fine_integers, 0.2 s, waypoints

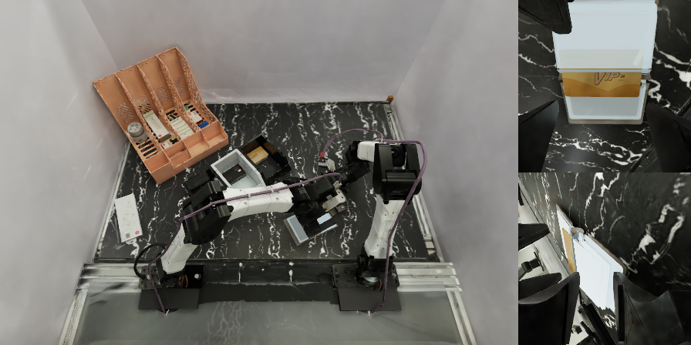R 247 -199 28, -26 75 -60, 28 -54 -79, 36. L 174 -133 53, 17 -36 -92, -91 -42 0, 92. Camera -182 10 962, 51 1 -86, 0 -100 -2
24725,-19901,2806,-21748,-4613,1296,3608,17415,-13264,5347,24251,-15578,5006,9151

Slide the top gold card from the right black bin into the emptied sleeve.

24411,-19703,2800,-21695,-4554,1382,3800,17442,-13348,4294,24208,-15726,5065,9156
